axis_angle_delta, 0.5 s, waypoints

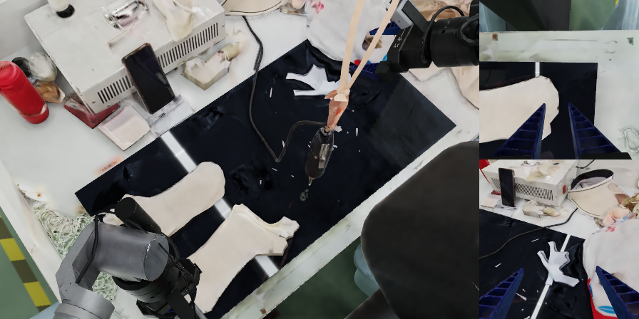R 439 -413 169, 76 32 -57, 38 -92 -2, 103. L 275 187 37, -32 -8 -95, -4 100 -8, 34. Camera 131 165 963, 31 -25 -92, -62 -79 0

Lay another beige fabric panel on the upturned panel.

left position: 0.3 -0.5 -2.2; rotation: -0.30 0.25 0.92 0.1; gripper: 3.5
